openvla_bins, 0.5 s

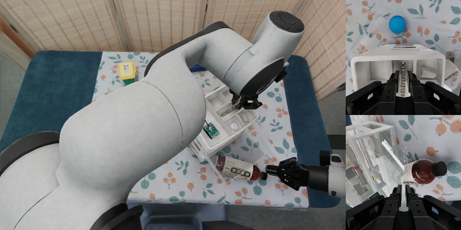R 342 191 697, -76 -1 65, 34 85 41, 8. L 218 -41 680, 1 42 91, 55 76 -35, 15. Camera 845, -1 -40 -91

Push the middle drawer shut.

107 103 142 133 124 129 24 127 115 97 128 128 128 45
